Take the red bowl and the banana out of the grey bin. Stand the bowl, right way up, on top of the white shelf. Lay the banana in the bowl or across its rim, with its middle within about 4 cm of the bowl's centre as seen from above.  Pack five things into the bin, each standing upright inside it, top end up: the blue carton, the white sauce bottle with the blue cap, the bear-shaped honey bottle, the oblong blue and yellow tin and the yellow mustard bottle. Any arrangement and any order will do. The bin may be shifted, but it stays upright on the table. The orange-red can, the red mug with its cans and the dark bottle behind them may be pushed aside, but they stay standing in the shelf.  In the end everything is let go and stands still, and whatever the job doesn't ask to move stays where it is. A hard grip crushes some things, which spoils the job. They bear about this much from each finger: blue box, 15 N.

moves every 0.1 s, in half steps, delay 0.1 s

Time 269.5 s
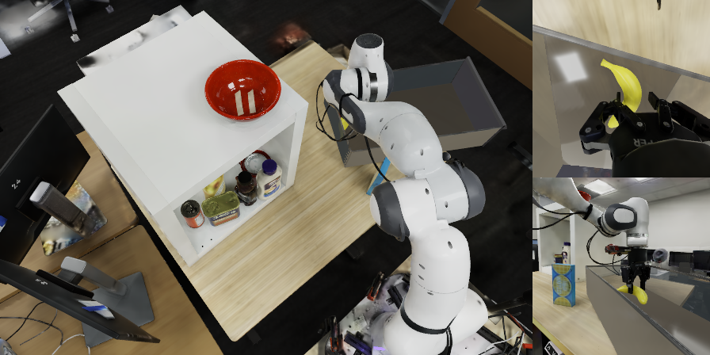C563 R577769446507600503458500591065e584678327

R501502498501500498460
R501502498501500498460
R502500496499500497460
R500500496499500497460
R501498498499500497460
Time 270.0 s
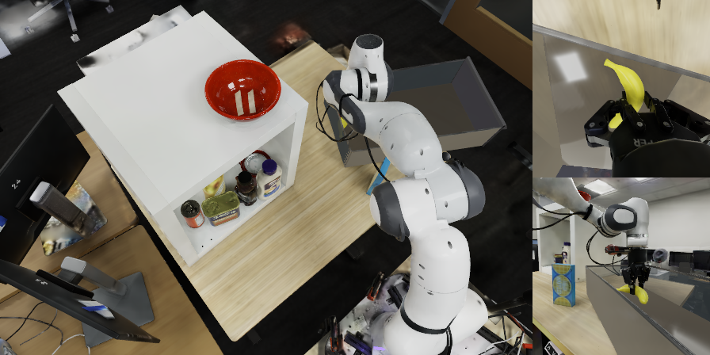C563 R577769446507600503458500591040e584678327

R502498496499500497463
R502498496499500497465
R502498496499500497465
R502500496501500498465
hold
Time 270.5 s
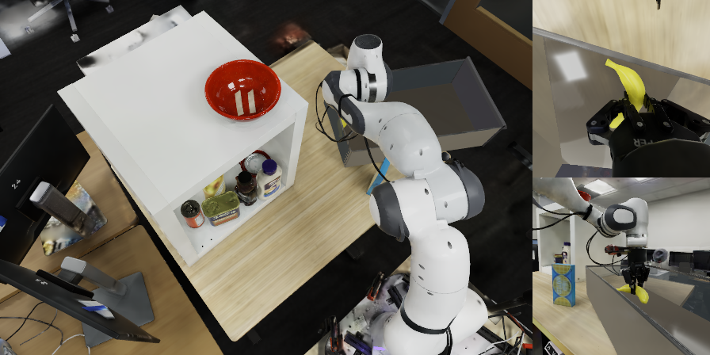C563 R577769446508600504457500590035e583678327

hold
hold
hold
hold
hold
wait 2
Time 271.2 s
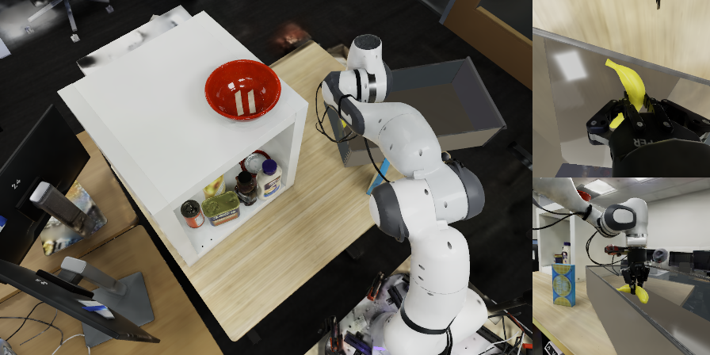C563 R577769446508600504457500590035e583677326

hold
hold
hold
hold
R503454495498492499490
R507408490498484499490
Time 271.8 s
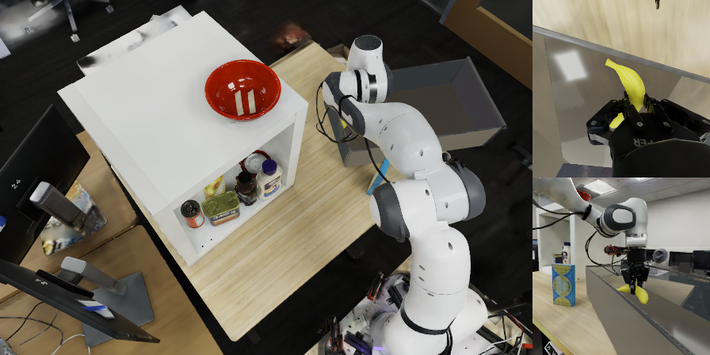C563 R577769446508600504458500591035e584676325

R512366473494456499490
R516338457492432498490
R505334448490418497490
R491344443490414497490
R470358441489414494490
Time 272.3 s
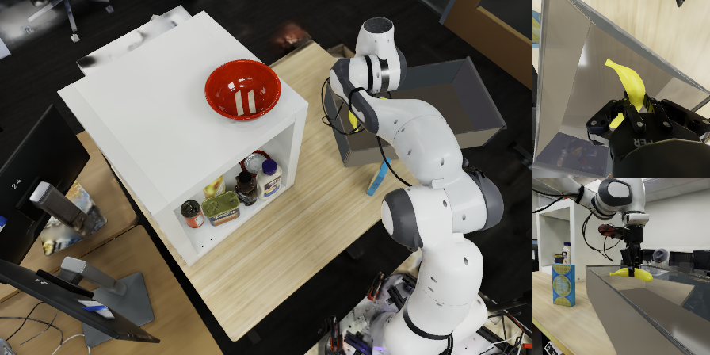C563 R580748440510599505432504573035e587670318

R454370442490416493490
R442374442491418491490
R436374441492420489490
R435372443493422487490
R437370444494422486490
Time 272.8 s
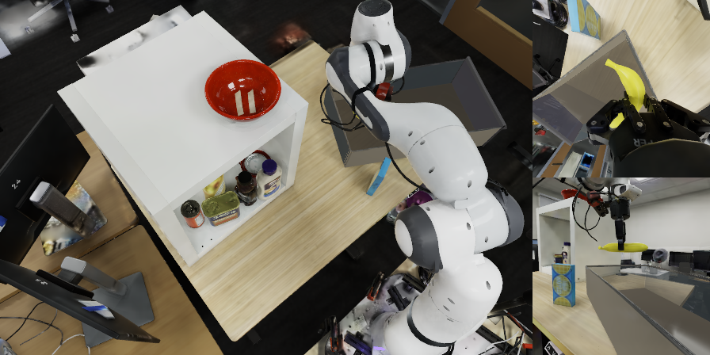C563 R571725428514599506405511530035e589663307

R439368445495422484490
R439368445498422483490
R439368445499422484490
R439368443499422484490
R441370444502422483490
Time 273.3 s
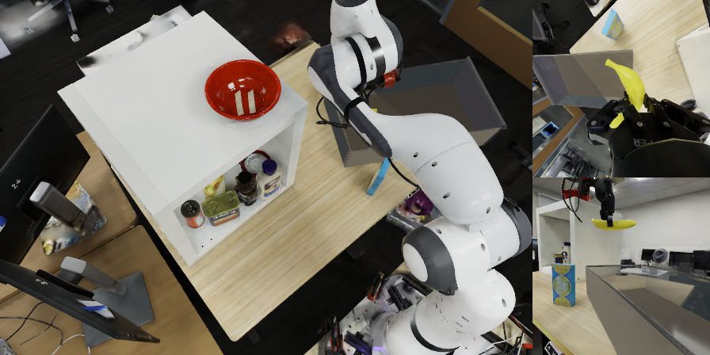C563 R559703417519597514404522483035e589660299

R443370445502422483490
R441370444504422484490
R441370444506424485490
R441372444507424486490
R441372444509424487490
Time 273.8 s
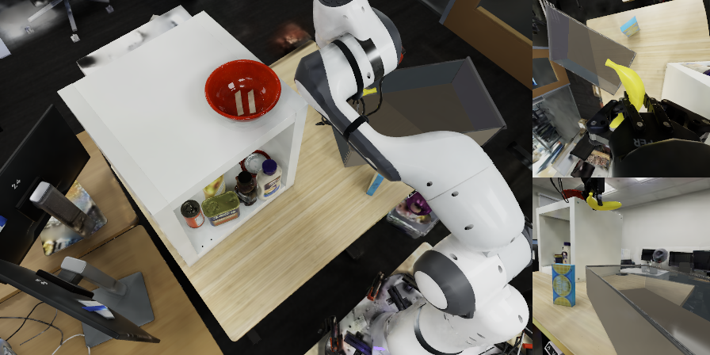C563 R546681406519594528425532442034e591658291

R441374444509422487490
R439376443511422488490
R437378444510422489490
R434382445512422490490
R427390446513422493490
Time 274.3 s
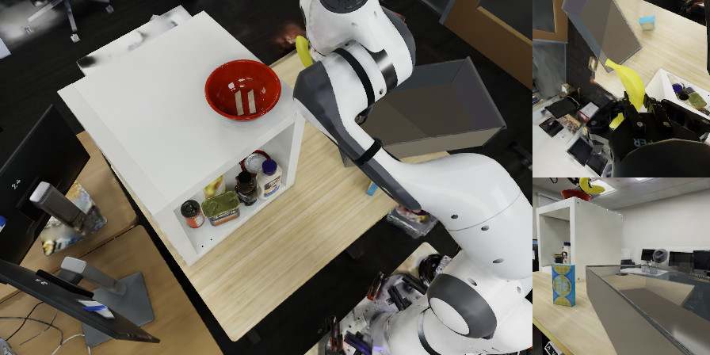C563 R534660395508590542463542417034e593656284

R418398445511422497490
R401416443509420500490
R389428444508418502490
R375450445509418505490
R363468446509418505490
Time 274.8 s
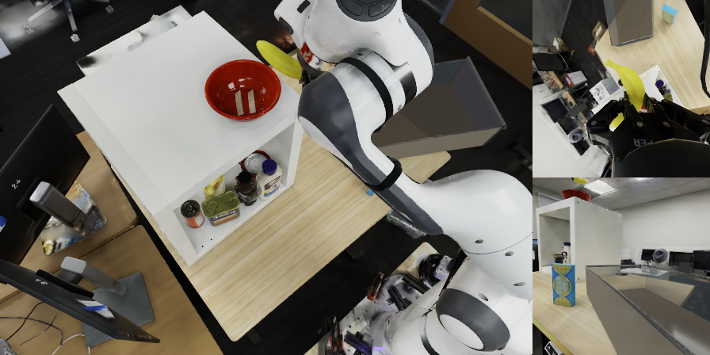C563 R519646383490587548506549413034e594656280

R356480460506426506490
R355490475506434506490
R384516505503456504490
R414538527503476504490
R454552532501490503490
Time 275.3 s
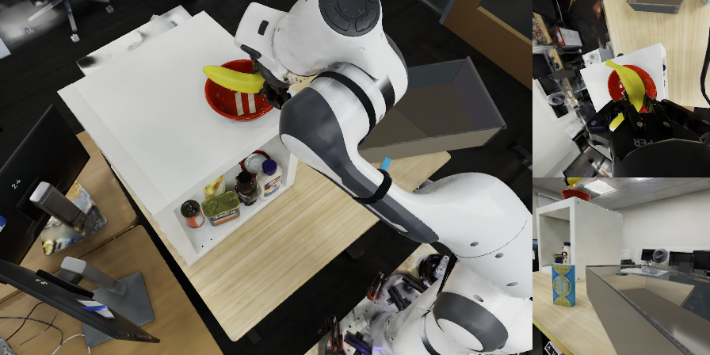C563 R497646376471585544536552423034e592656281

R483558527498498504490
R498544517
R504526509
R505512503499498506490
R503504499501498507490
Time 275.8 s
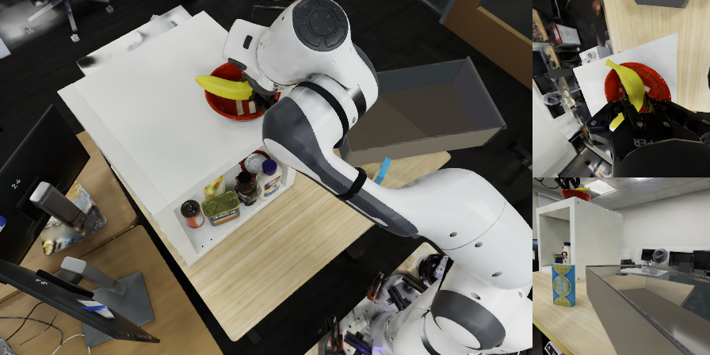C563 R493657381472586544538552423034e592656281

R502498501499498506490
R501494503499498506490
R499490502499498506490
R498490504499498506490
R498492504
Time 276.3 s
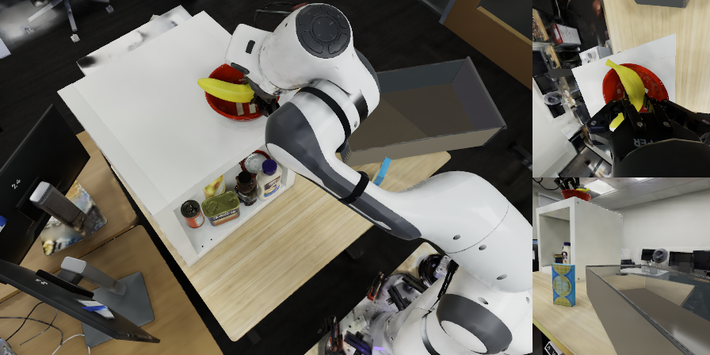C563 R494658380471585544538552424034e593656280

R498492504
R496492503
R497492501
R497494501
R498496499
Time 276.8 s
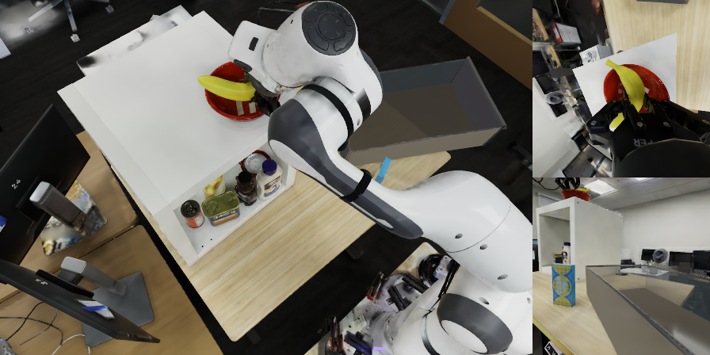C563 R494657381469585543536552423034e594656280

R496496498
R496498498
hold
hold
hold
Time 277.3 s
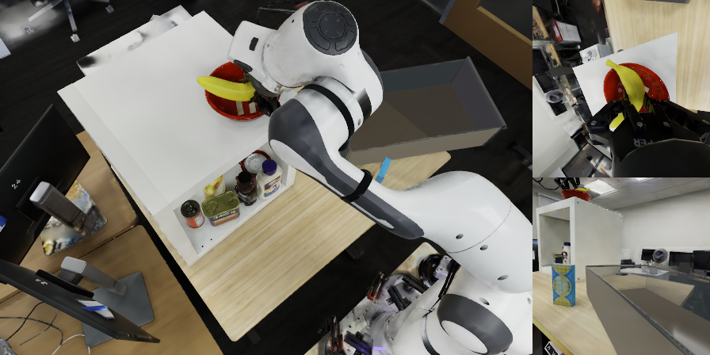C563 R493657380469585543537553424034e594656280

hold
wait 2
R499498502500502500519
R499498502500502500519
R499498502500502500519
R499496502500502500513
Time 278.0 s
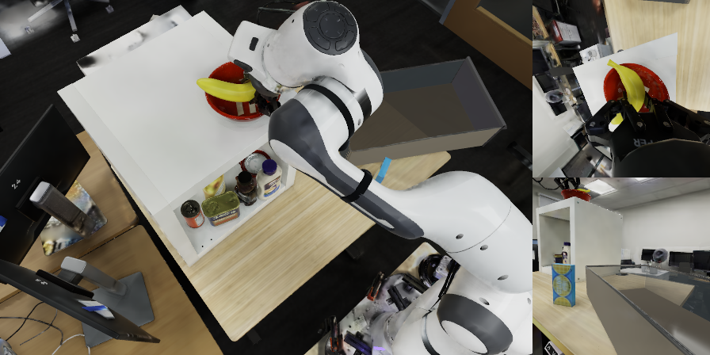C563 R493657380469585543537553424045e594656280

R508472489
R518450475
R528438465
R534436461
R568448461493498496500
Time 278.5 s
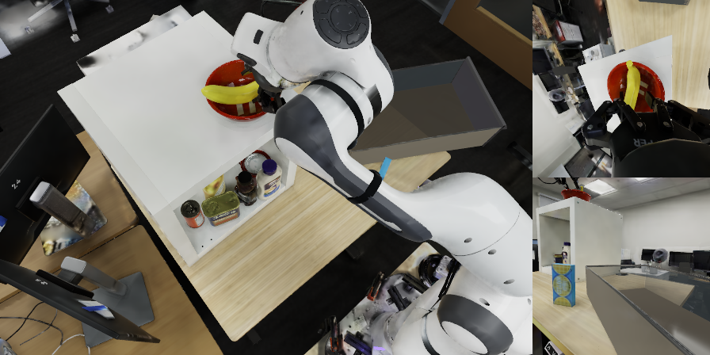C563 R495650378468584544537554424053e594655279

R599460462488496496500
R638510478480490496500
R667554493475484496500
R679604508471480496500
R681638512466480496500
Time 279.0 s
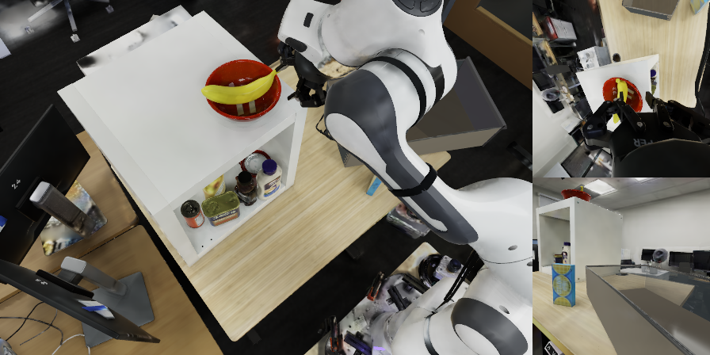C563 R515645375467587536540548422053e600655276

R669654510466478496491
R657656506466478496491
R646652502468478497493
R640646501468478497500
R637642502468478497500
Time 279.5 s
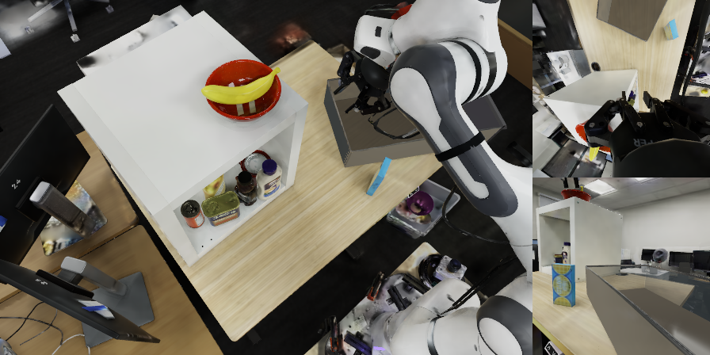C563 R547670382468593516551531419044e611655271

R634638503468478497500
R632636506468478497500
R629636512469478495500
R625638516469478495500
R622640517469478495500
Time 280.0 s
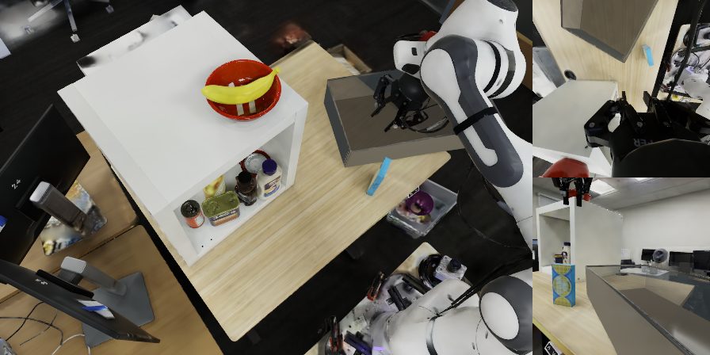C563 R575694386470595495561515422044e614656275

R610638515472480494500
R600638512473482495500
R565622501478486495500
R534608491483490498500
R499580484491494500500
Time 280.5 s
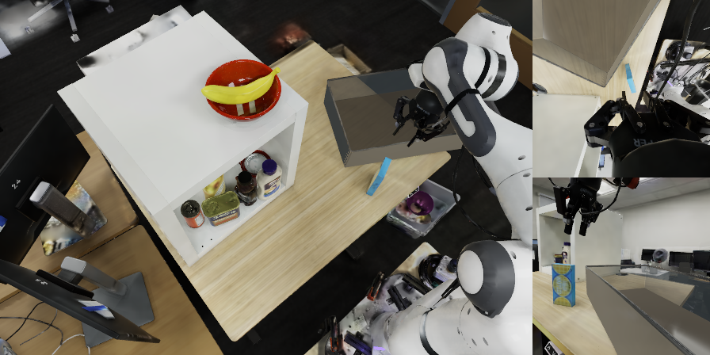C563 R596719389476595478569501427044e609656285

R480558483
R475534482
R475520482
R480510483
R485504485
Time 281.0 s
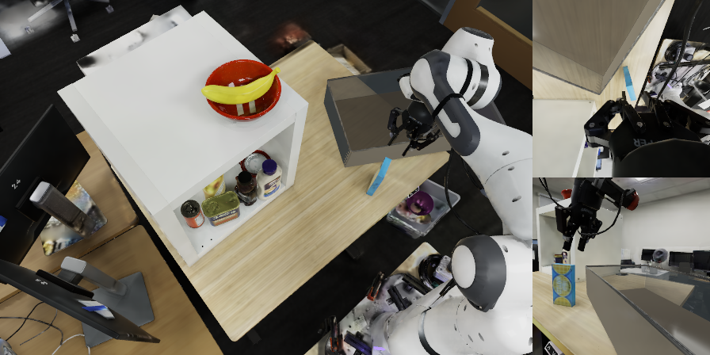C563 R595728388477594475570498429044e607656287

R488502485
R490502485
R490502485
R489504487
R490502488
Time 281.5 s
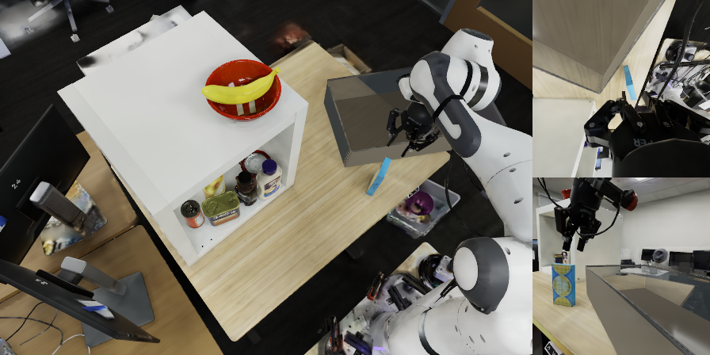C563 R594728388477594475570499429044e608656286

R493502492
R497500494
hold
R504500500
R505500503
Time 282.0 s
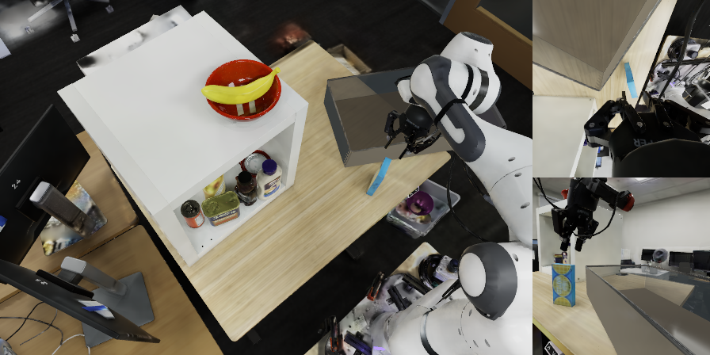C563 R593729386475594475570500429044e609656284

R507502504
R505502503
R505500503
hold
hold
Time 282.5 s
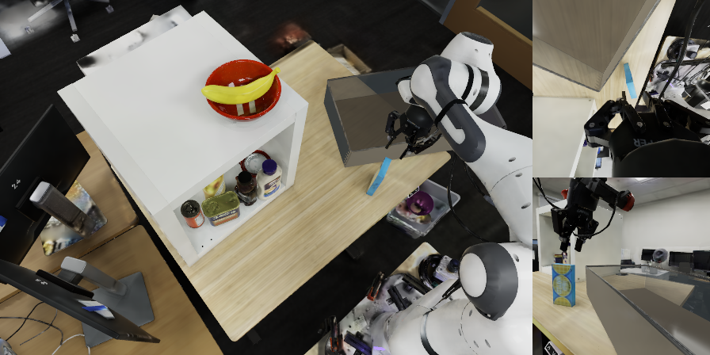C563 R593729386476594475570499429044e609656284

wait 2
R490522493500474500500
R481544485500448500500
R473574474500430500500
R469596468500424500500
R477596470500456500500
R487586473499486502500
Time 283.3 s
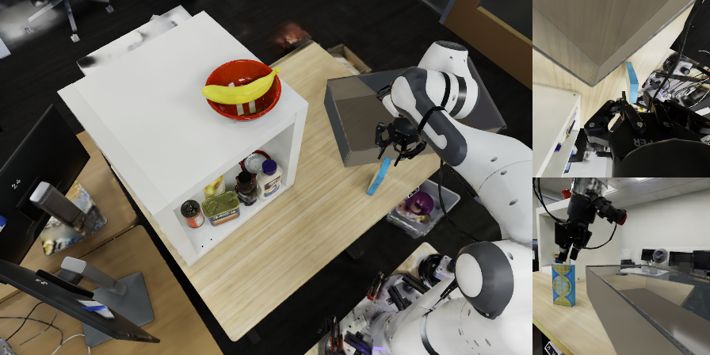C563 R589738383485594470588499453044e608656285

R498560478
R503540481
R503524486
R502516488
R501510489
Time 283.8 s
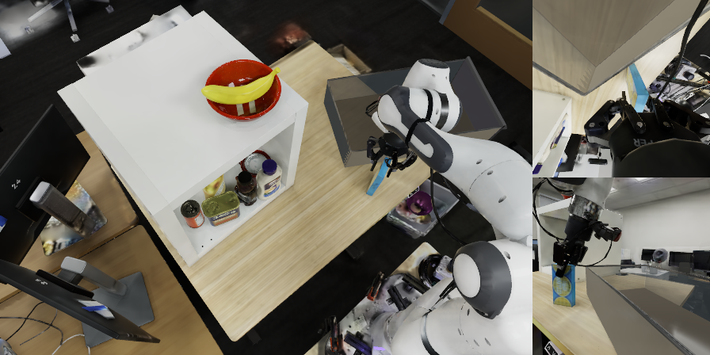C563 R588748380487594469590498456044e607656286

R503504490
R503502490
R503500490
R502498492501502503476
R502498492501502503476
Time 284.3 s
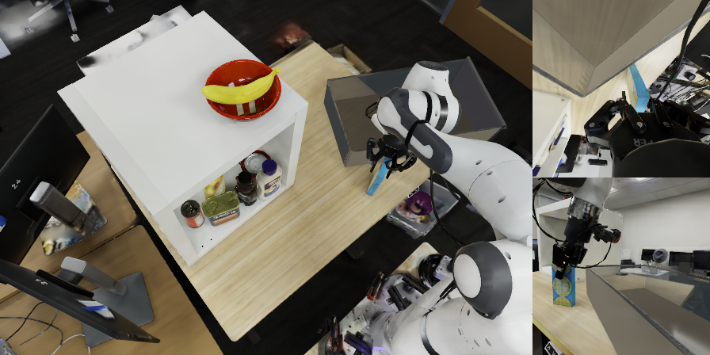C563 R588749380487594469590498455043e608656285

R504498493501502503478
R501500494501502503488
hold
hold
hold
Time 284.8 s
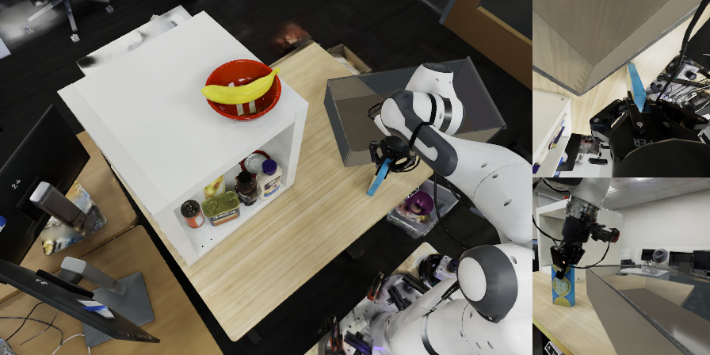C563 R588749379485594469589499455020e609656284

hold
hold
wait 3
R500458504500508500500
R501416507500514500500
R501384516500538500500
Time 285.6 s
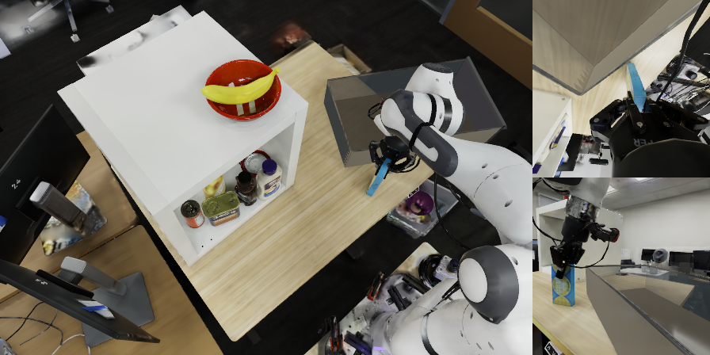C563 R588748379485594470588499453020e609656283

R500364521499560502500
R501394514496556503500
R503428508496542503500
R500462500495524502500
R495480497494514499500
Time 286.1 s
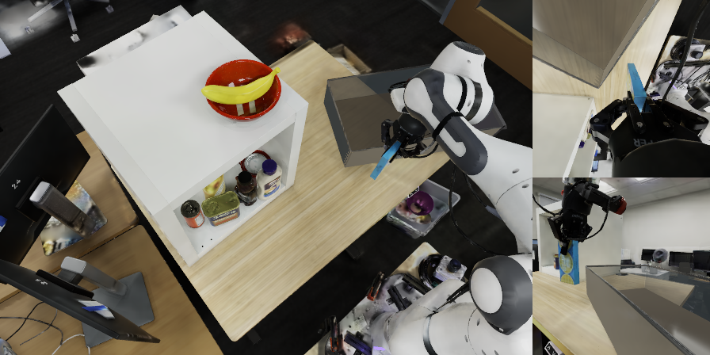C563 R589731383476595478571502429020e613656279

R493488496494506499500
R493490496494502499500
R496490495
R497490496
R497490496
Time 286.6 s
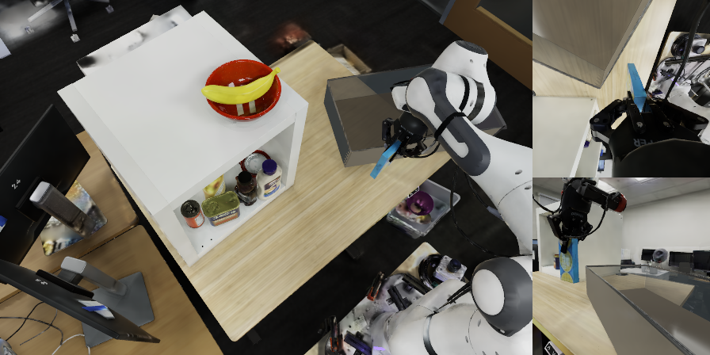C563 R589730383475594479568501426020e613656278

R498492499
R499494502
R500498504
R500502504
R501504503
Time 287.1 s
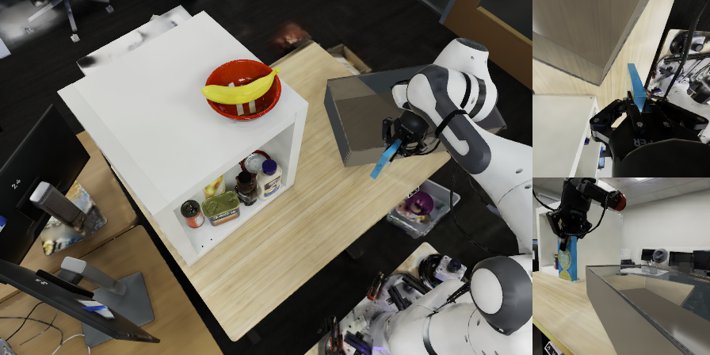C563 R588728382475594477568500426020e612656279

R501504503
hold
hold
hold
hold
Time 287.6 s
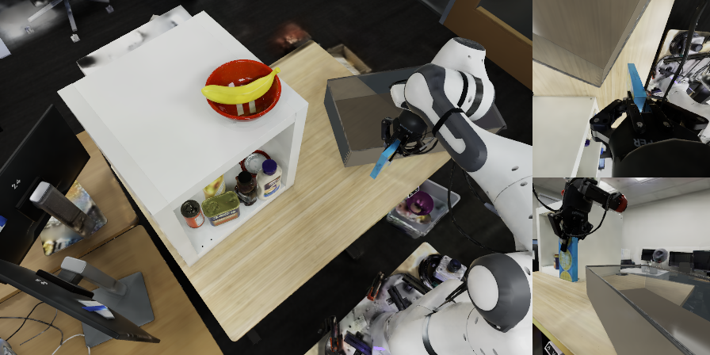C563 R588729383476594476568499426020e612656280

R506454510502514501500
R511410522500528500500
R505390546500558500500
R495392565500580500500
R488424578500586500500
R485456585498582499500
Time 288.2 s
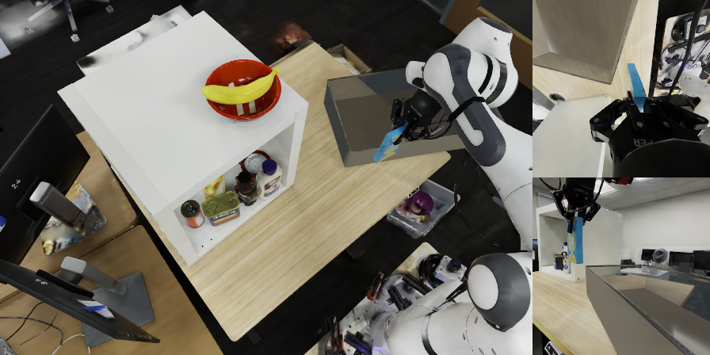C563 R589713389468594485544501410020e611656280

R482486594499580497500
R481504601500578496500
R479520600500578496500
R481528596499578497500
R483540588501578498500
